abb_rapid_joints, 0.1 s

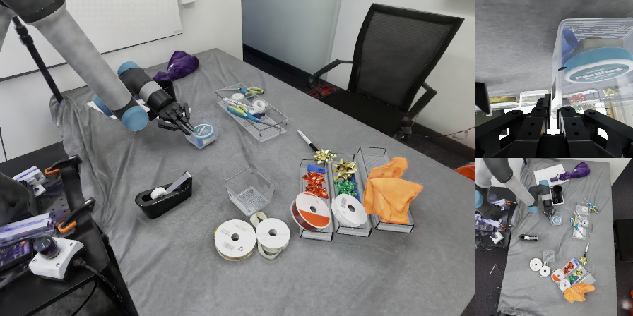R joints -174 -47 120 -183 -149 -106, 545 -23 77, 26 -84 -48, 97 24 11, 7. Camera 286 -715 599, 40 62 -68, 82 -57 -4
MoveAbsJ [-174.3,-47.4,120.3,-182.9,-149.1,-105.7], vmax, fine, tool0;
g_MoveTo 6.9;

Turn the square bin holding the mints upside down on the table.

MoveAbsJ [-174.3,-47.4,120.3,-182.8,-149.1,-105.7], vmax, fine, tool0;
g_MoveTo 0.2;
